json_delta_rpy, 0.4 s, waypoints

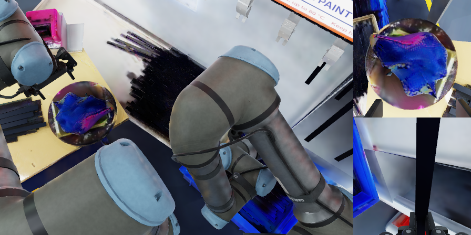R 390 -300 692, 35 -70 -62, 42 -47 78, 14. L 437 368 1017, -12 -10 -99, -65 76 0, 88. Camera 44 39 1903, 33 1 -94, 2 -100 0

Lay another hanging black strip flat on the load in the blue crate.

{"right": {"position": {"x": -74.7, "y": -76.0, "z": -116.9}, "rotation": {"roll": -16.6, "pitch": 32.3, "yaw": -3.6}, "grip": 0.00}, "left": {"position": {"x": -0.1, "y": -0.1, "z": -0.3}, "rotation": {"roll": 0.0, "pitch": -0.1, "yaw": 0.0}}}
